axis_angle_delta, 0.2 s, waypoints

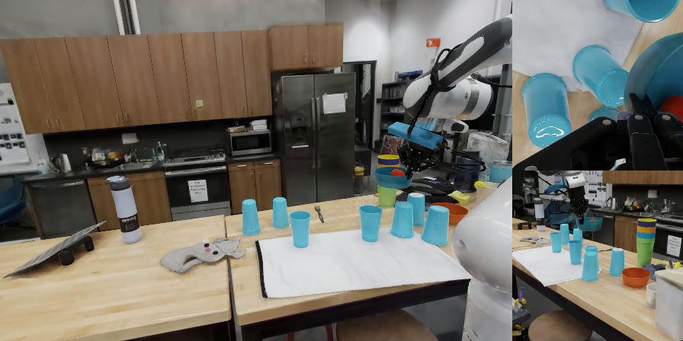R 417 -232 236, 27 5 -96, 94 19 28, 3. Camera -204 439 494, 94 -24 -25, -27 -96 -9

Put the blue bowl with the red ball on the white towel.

position: -1.4 4.2 -2.0; rotation: -0.07 0.57 -0.82 1.9; gripper: 0.0
